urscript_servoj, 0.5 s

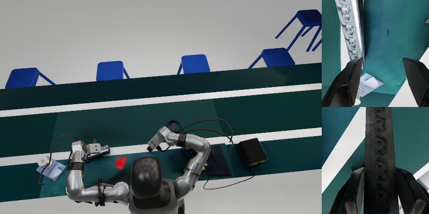R joints -109 -58 86 -19 13 32 65, 300 -65 158, 27 7 -96, 73 64 25, 35. L joints -97 105 -88 3 -8 15 -84, 220 349 147, -2 9 -100, -97 -23 0, 51. Camera -98 -43 1153, 51 -3 -86, -9 -100 -2
servoj([-1.9048, -1.0102, 1.5088, -0.3349, 0.2302, 0.5534, 1.1312]) # right
rq_move(147) # right
servoj([-1.6933, 1.8296, -1.5401, 0.0551, -0.1426, 0.2587, -1.4676]) # left
rq_move(96) # left

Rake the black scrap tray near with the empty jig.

servoj([-1.7029, -0.9646, 1.3899, -0.1374, 0.4433, 0.4438, 1.0368]) # right
rq_move(255) # right
rq_move(93) # left
